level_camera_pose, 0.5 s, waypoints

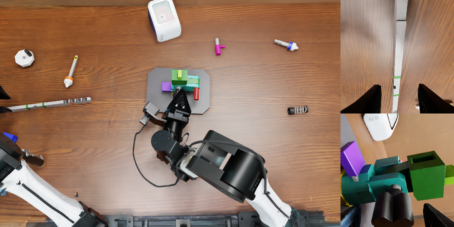R 28 821 321, 21 5 98, 20 -98 1, 61. L -497 821 299, 23 96 19, -18 -15 97, 37. Camera 896, 0 95 31, 100 0 0
R507705330521505598520402501061 L376705325523596519482485597037

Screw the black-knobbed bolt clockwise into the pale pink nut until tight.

R507705330521505598520402501020 L376705325523596519482485597036
